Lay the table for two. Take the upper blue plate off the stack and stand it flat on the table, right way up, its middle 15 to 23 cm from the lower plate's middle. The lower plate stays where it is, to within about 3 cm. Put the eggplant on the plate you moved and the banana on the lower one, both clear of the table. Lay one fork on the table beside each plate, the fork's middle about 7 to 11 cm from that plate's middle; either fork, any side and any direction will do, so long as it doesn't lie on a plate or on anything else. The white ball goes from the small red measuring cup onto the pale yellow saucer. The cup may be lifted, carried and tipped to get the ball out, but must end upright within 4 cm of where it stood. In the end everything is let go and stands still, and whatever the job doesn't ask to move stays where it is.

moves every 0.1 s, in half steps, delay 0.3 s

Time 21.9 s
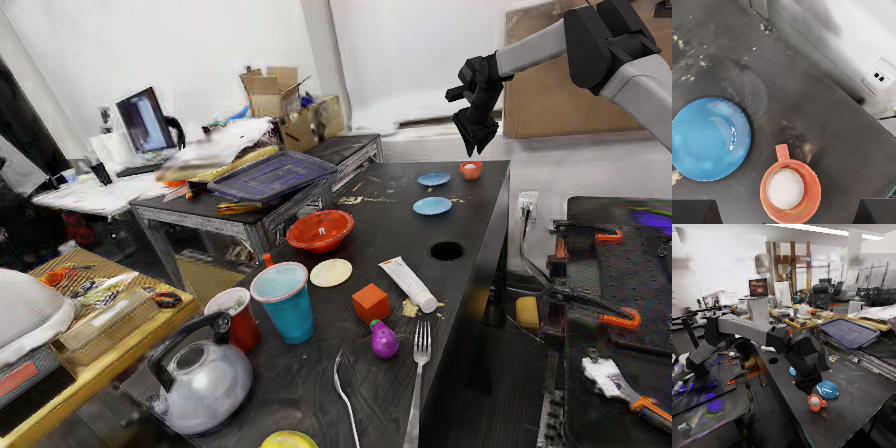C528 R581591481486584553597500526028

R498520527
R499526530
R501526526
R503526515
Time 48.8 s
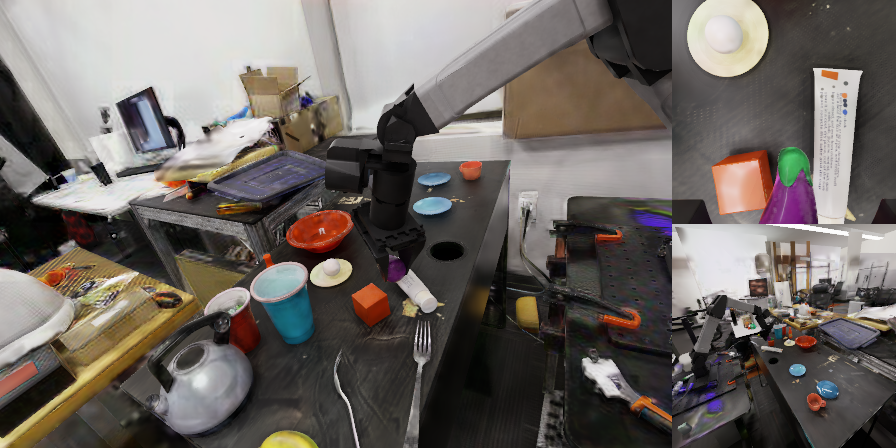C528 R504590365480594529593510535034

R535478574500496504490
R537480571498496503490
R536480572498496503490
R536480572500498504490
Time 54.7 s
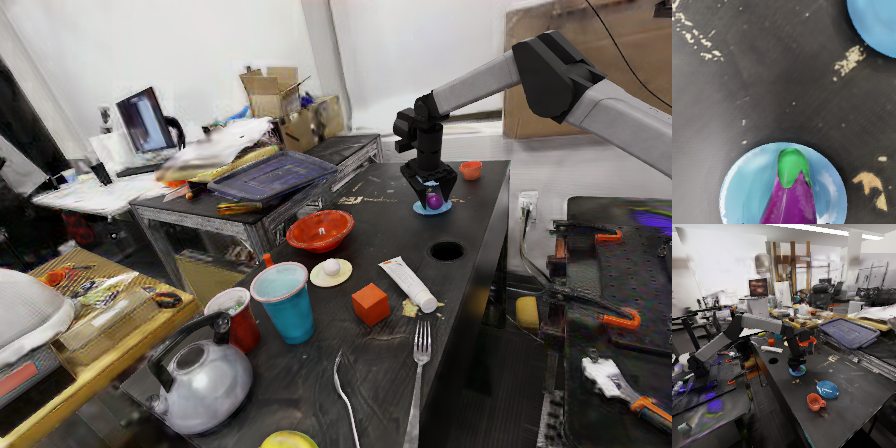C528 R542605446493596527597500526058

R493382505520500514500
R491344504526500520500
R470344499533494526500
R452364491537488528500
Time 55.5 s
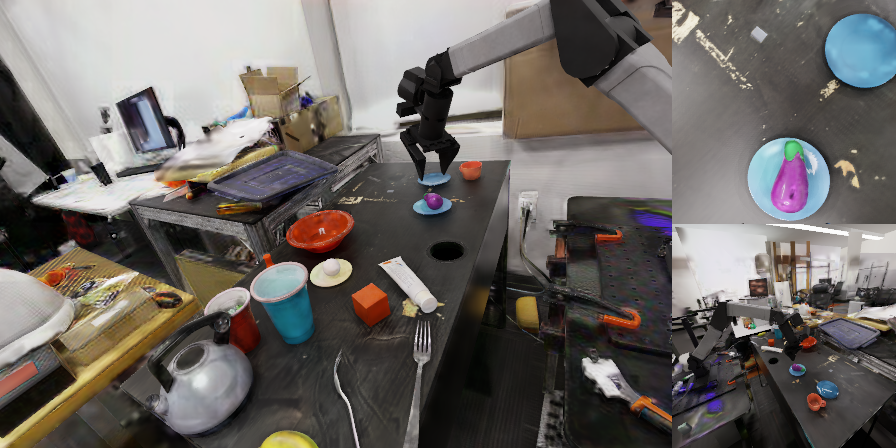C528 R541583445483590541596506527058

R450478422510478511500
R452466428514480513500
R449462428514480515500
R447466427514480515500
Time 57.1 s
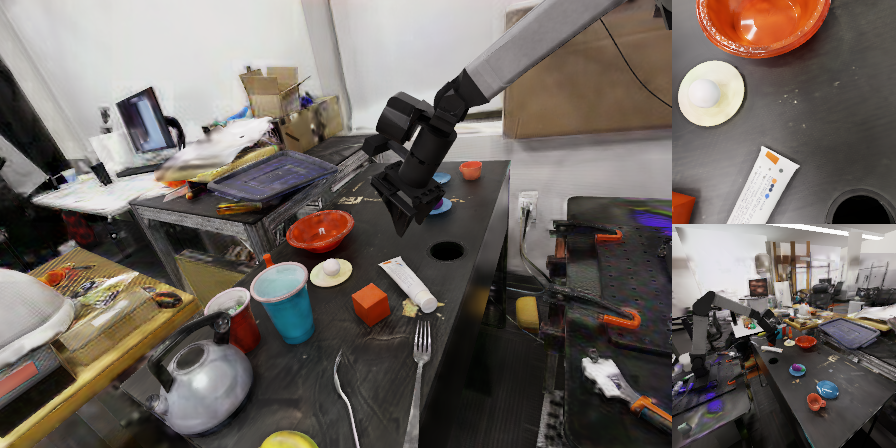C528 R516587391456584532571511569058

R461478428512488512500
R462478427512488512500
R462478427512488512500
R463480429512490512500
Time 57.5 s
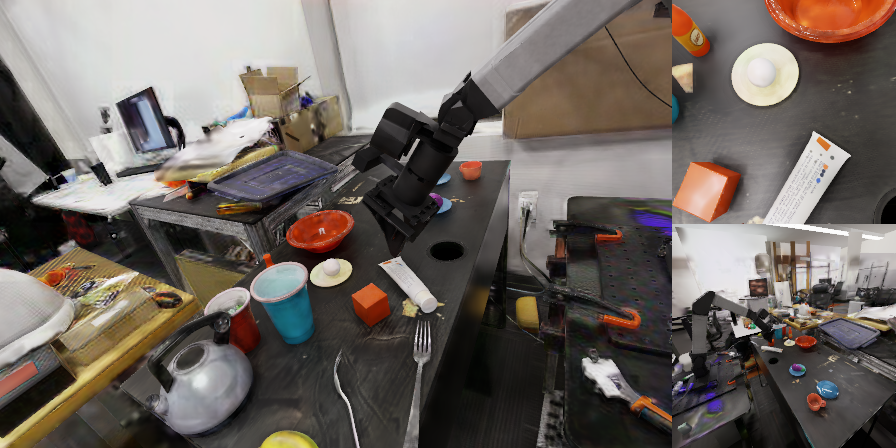C528 R510587377450582529562511578058

R463482429512490512500
R464488428510490511500
R465492429511488509500
R465498429509488508500
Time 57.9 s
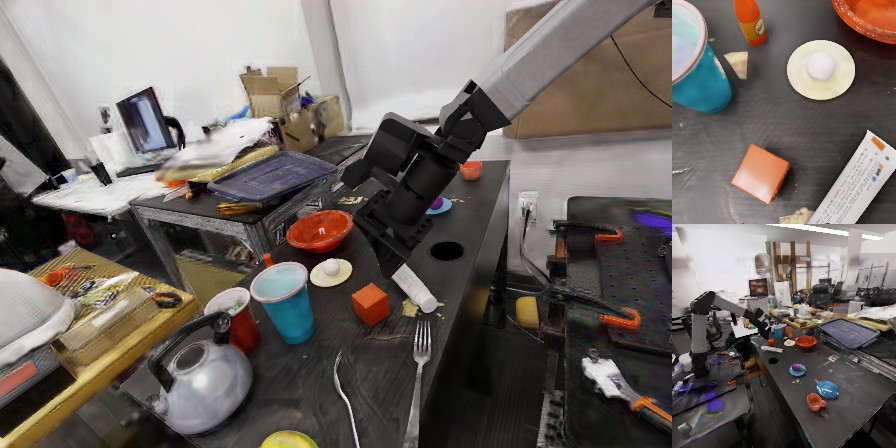C528 R503587364444579525552510585058

R464502428510488506500
R461506428510488506500
R457506426510486506500
R448498426509486508500
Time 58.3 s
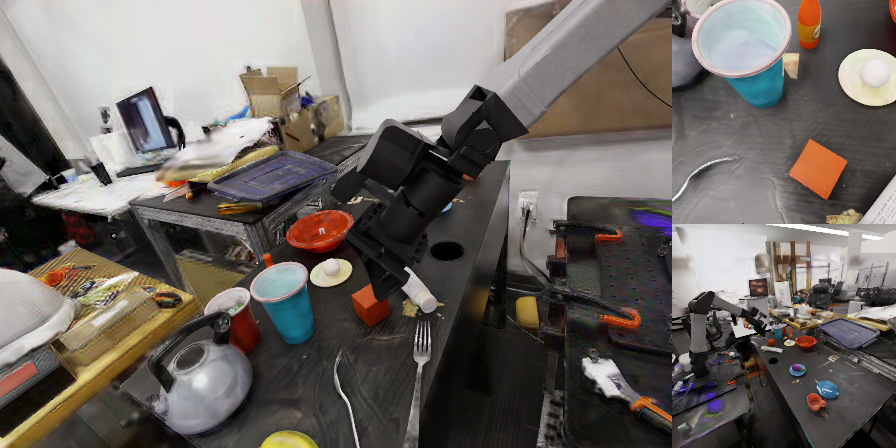C528 R498585350438575521542509590058

R443490427510486511500
R441488426512484512500
R447490425513484510500
R450494427513484510500
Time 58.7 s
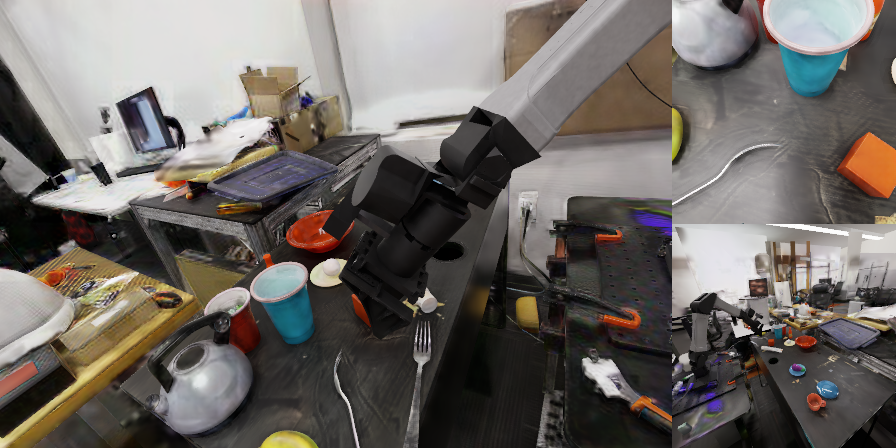C528 R495589337436575516532508594058

R451496425514484508500
R454496429512484507500
R455496434512486507500
R466496452510490506500
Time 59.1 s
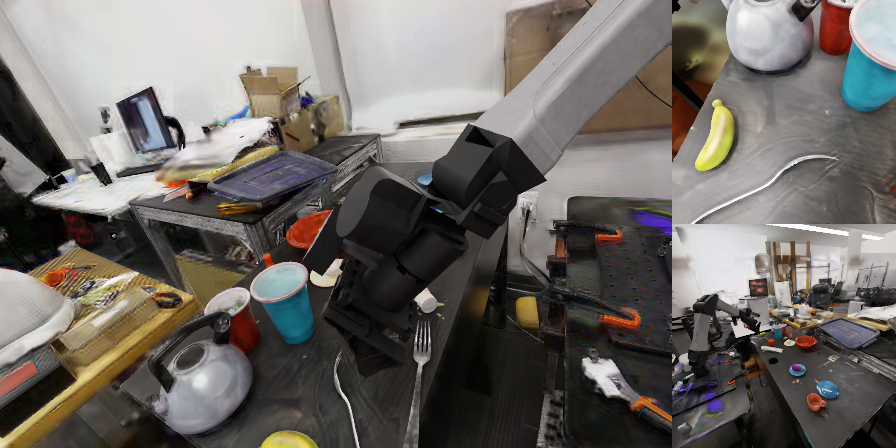C528 R488589324432572511521506598058

R471498462510492506500
R475500471509494505500
R474500473509496505500
R476496474509496505500
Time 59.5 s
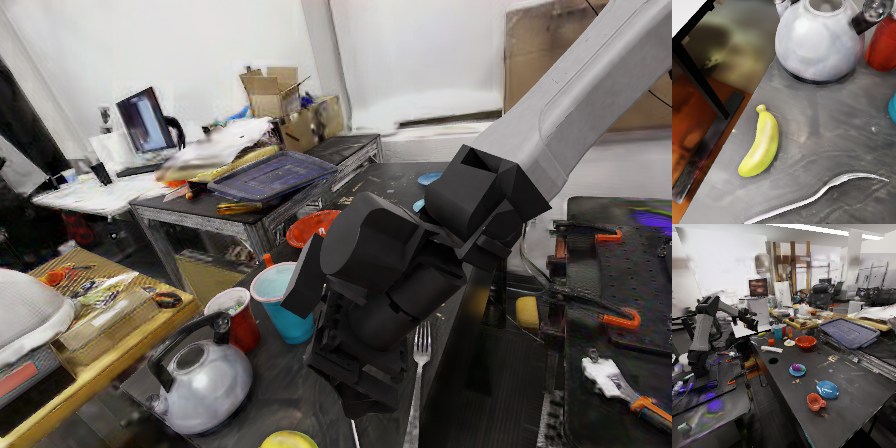C528 R483589313429570506512504599058

R477494475506498506500
R480494479506498506500
R481496482506500506500
R480498483507500504500
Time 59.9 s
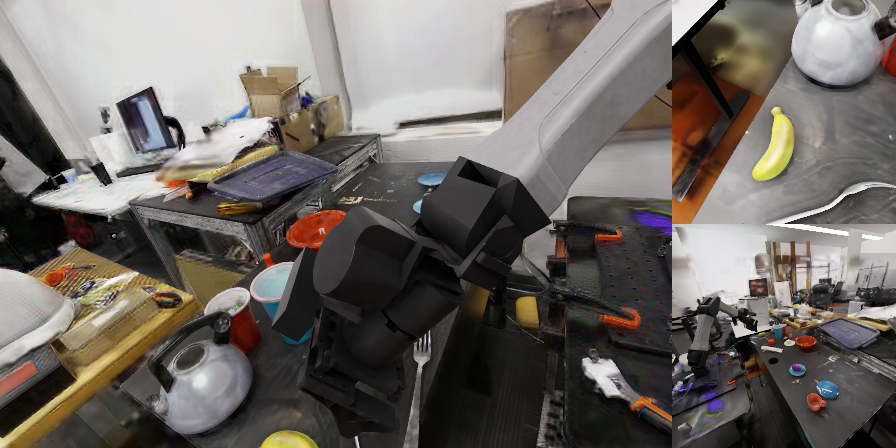C528 R481590309428570504508503600058

R480496483504500505500
R481496482504500505500
R485496486505500503500
R487498490505502503500
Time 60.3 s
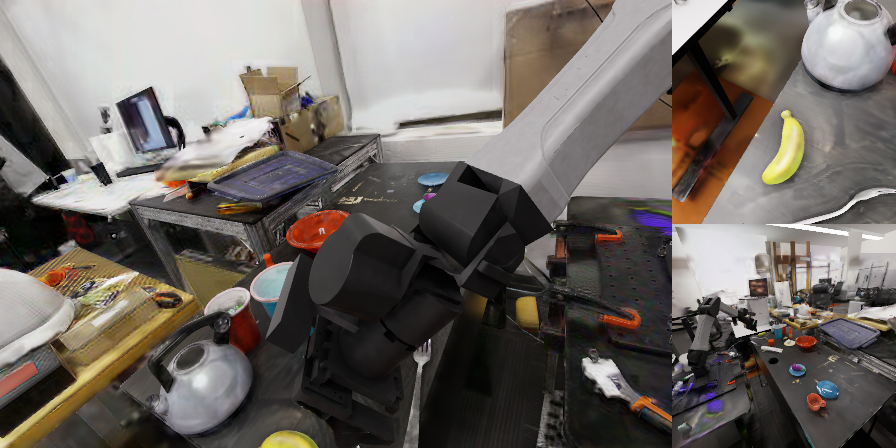C528 R480590306428569503506502600058

R488498493
R491498495
R490498497505502503500
R490498497
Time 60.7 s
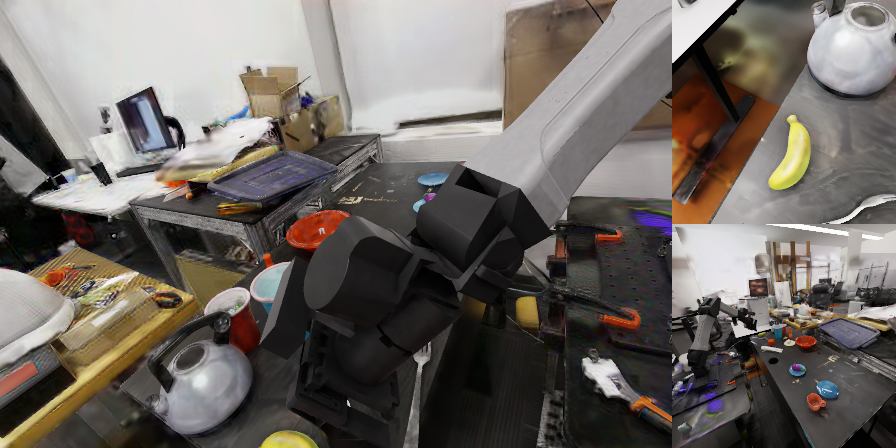C528 R479589305427568502506503600058

R493500496
R497500498
hold
hold
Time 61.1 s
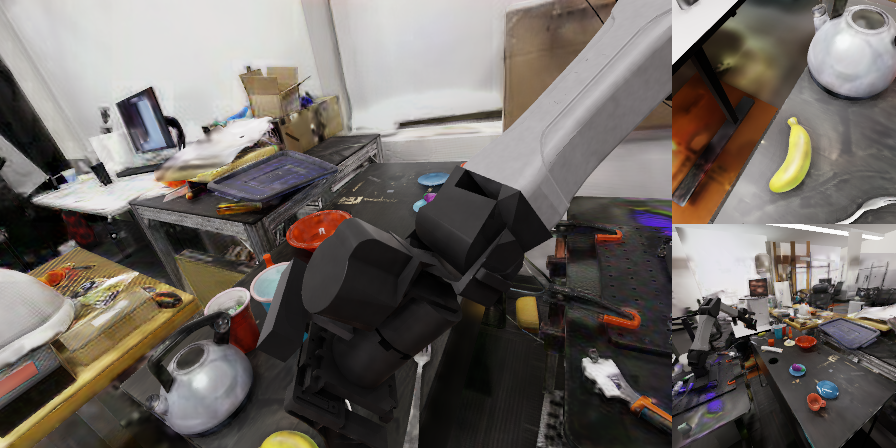C528 R478589305426568503506502600058

hold
hold
hold
R489506507500506500500
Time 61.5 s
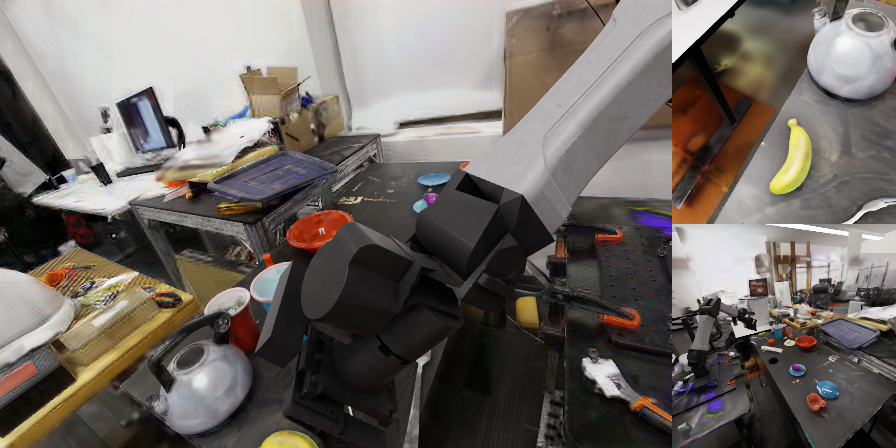C528 R478589304426567505506500600058

R480510514499512502500
R459526522497522501500
R446540529497528501500
R443546534497530498500
R453550537498528496500
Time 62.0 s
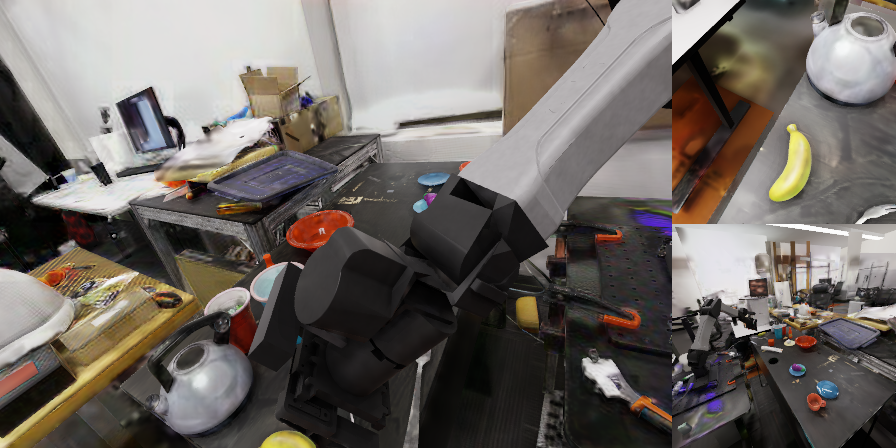C528 R475590304425566506508500600058

R461550535498522496500
R470554527498516496500
R480562518497510494500
R489560515498508492500
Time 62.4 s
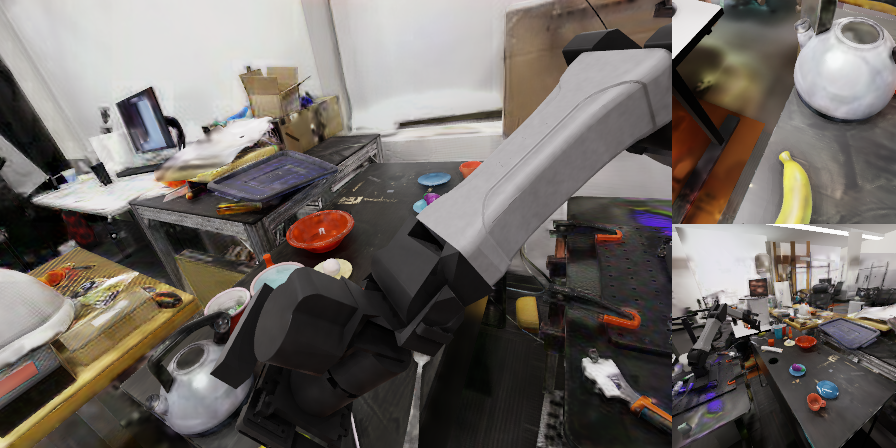C528 R464596307424564514518500598058

R494556515498506492500
R498542515497506494500
R499530513497506494500
R499518513496506495500
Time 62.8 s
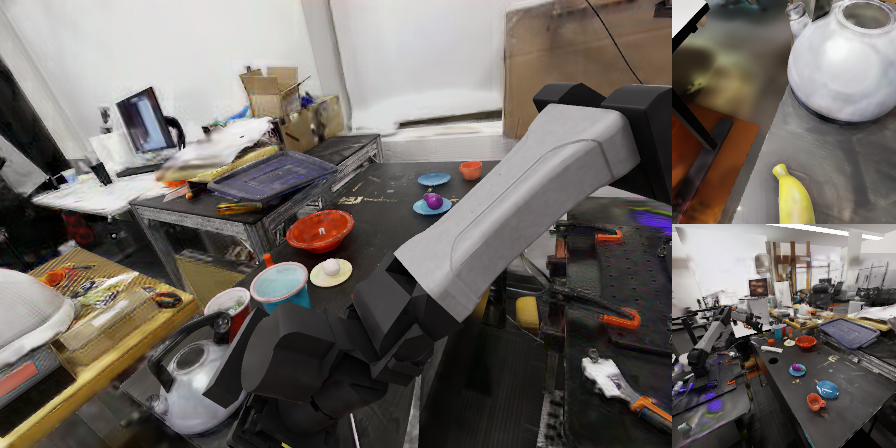C528 R459604308425564516521500598058

R501510510498506496500
R507508511496506495500
R509510512496506495500
R509510512496506495460
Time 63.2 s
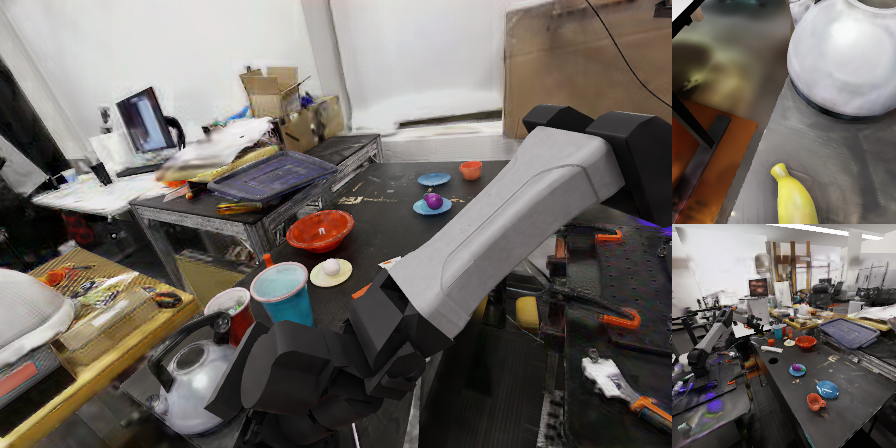C528 R458608308426565517522500598058

R509510512497504494460
R510510511499504495460
R508508507499502495474
R507508504499500497476
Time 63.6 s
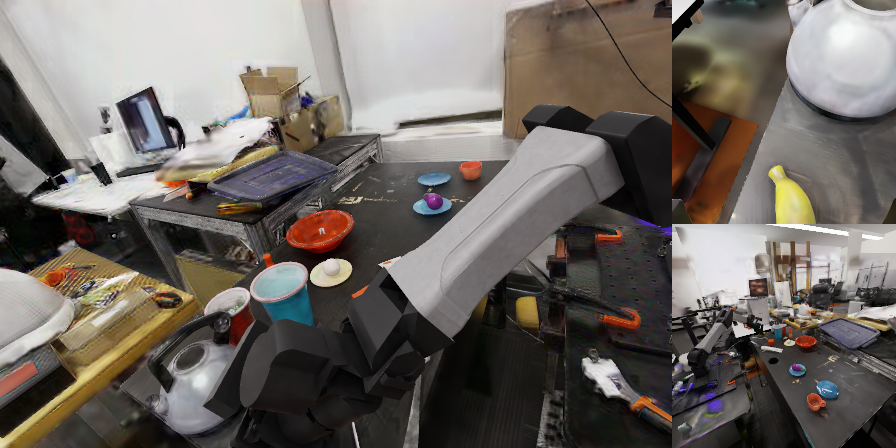C528 R458608308426565517523500597036

R506508501500500496477
R506506501500500496477
R504498500501500498490
R502488501500500500490
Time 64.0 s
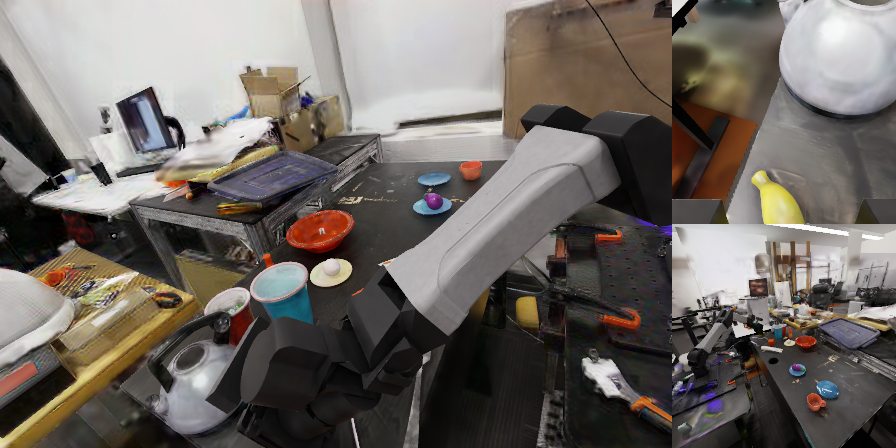C528 R458608309427565518524501597024

R501468498498498503490
R501448498499498506490
R511426497498498508490
R518406497498498508490
R515394495498498511490
R503384490495498516490
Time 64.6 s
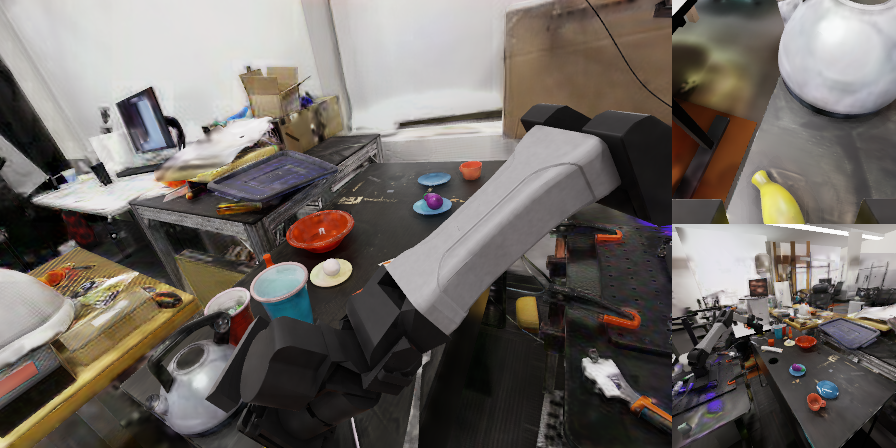C528 R459608310427566518525501597024

R497396489494498518490
R498414487495496516490
R497436489497496512490
R497450489498496511490
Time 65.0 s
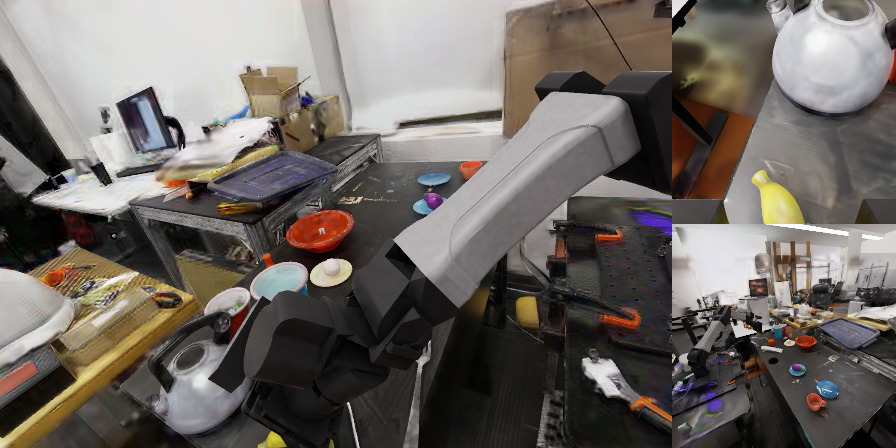C528 R462601311428567518525501597024

R495452488498496511490
R495452488498496511490
R495450488497498512490
R495450488497498512490
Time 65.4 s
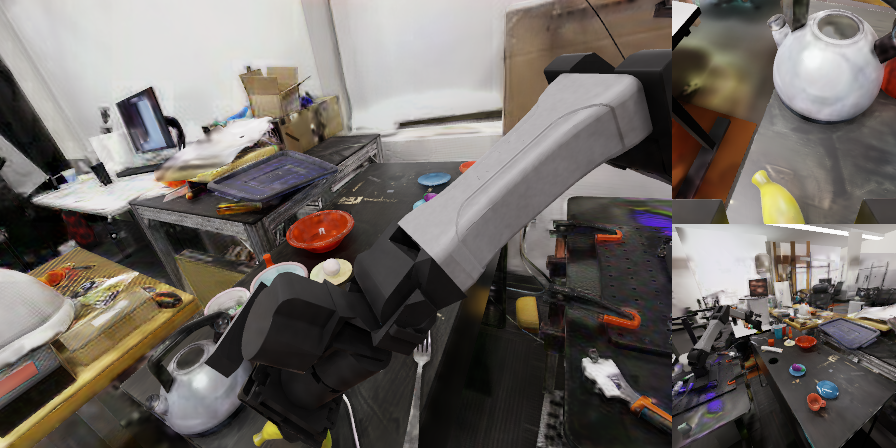C528 R462598311427566518525501597024

R492452486497498512490
R486454487497498512490
R486468492497498510490
R490484494499498506490
R496498495
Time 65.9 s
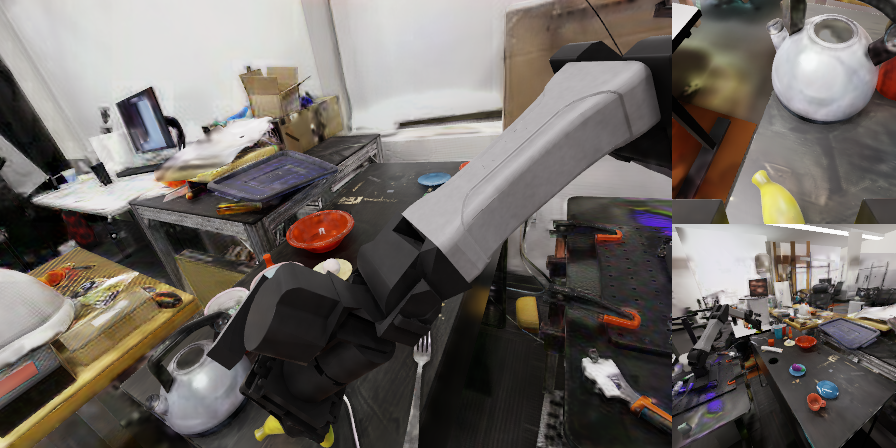C528 R463595311426565518525502597024

R498504496
R499506497
R499506497
R499506497
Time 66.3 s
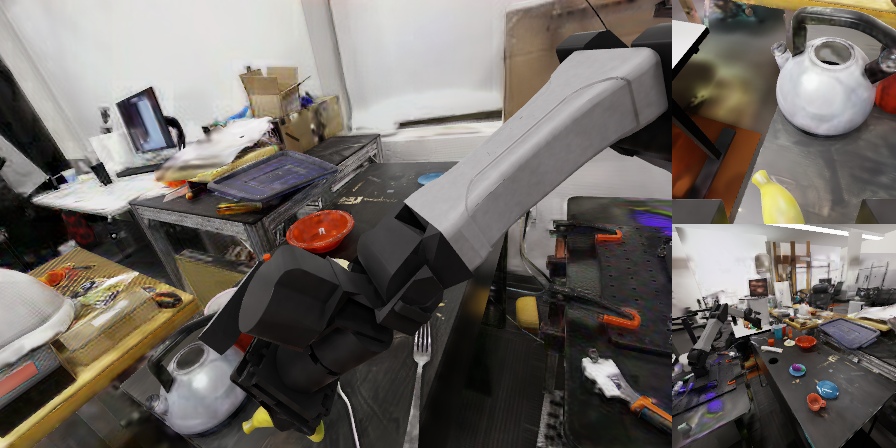C528 R462591310423562517525504597024

R499506497
R499506497
R499506497
R501506498
R501506498
R500506500
R500506500
R500504500
R500504500
R500504500
R496488500498502503490
R492474502498502508490
R499456522495508513490
R505438540494512518490
R525444564495516513490
R533446582496520511490
R536452597497524510490
